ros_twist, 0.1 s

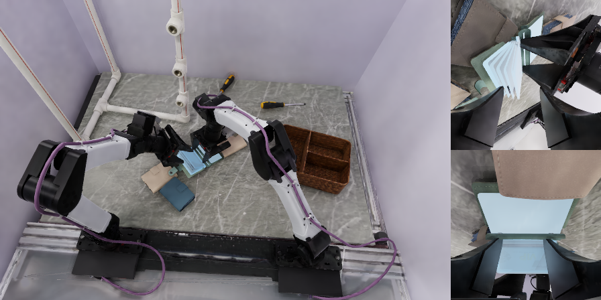R 332 64 35, -3 16 -99, -74 -67 -8, 62. L 295 115 82, 41 -57 -71, 42 -57 71, 55. Camera -180 -46 910, 52 2 -85, 7 -100 2

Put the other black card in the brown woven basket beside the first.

right_twist: {linear: {x: 0.000, y: 0.000, z: 0.000}, angular: {x: 0.00, y: 0.00, z: 0.00}}
right_gripper: {position: 0.061}
left_twist: {linear: {x: 0.011, y: -0.012, z: -0.012}, angular: {x: 0.00, y: 0.00, z: 0.00}}
left_gripper: {position: 0.056}
